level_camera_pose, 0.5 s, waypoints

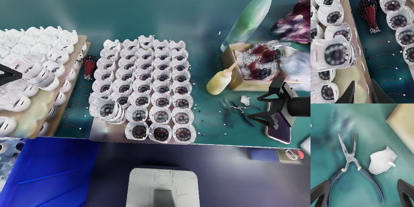R 374 393 150, -34 89 32, 65 -2 76, 89. L -379 223 183, 2 84 54, 94 17 -30, 21. Camera 424, -2 92 40, 100 2 0
R593598287466589532565498576089 L405556296502584554594517470021

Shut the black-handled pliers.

R592602286467589532568499574090
